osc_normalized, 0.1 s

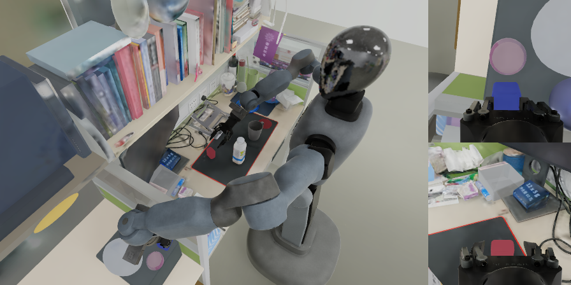R 487 42 94, 27 72 -64, 94 -34 1, 67. L 345 612 184, 4 -22 -97, 98 18 0, 40. Camera 7 793 1158, 35 -54 -76, -84 -54 0

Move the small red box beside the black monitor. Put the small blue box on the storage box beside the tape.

[0.005, -0.034, 0.011, 0.012, 0.014, -0.013, -0.31, 0.000, 0.000, 0.000, 0.000, 0.000, 0.000, 1.00]
